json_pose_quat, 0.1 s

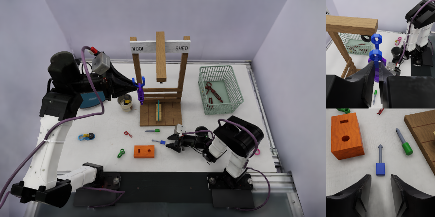R 188 -25 32, 22 94 -26, 97 -23 -1, 32. L 213 103 461, 18 -98 -4, -98 -18 0, 6. Camera -165 14 956, 51 -1 -86, 0 -100 1
{"right": {"position": [0.188, -0.025, 0.032], "rotation": [0.381, -0.622, -0.492, -0.475], "gripper": 0.032}, "left": {"position": [0.213, 0.103, 0.461], "rotation": [0.443, 0.554, -0.460, 0.534], "gripper": 0.006}}

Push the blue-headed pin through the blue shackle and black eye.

{"right": {"position": [0.190, -0.020, 0.028], "rotation": [0.379, -0.619, -0.494, -0.479], "gripper": 0.033}, "left": {"gripper": 0.000}}
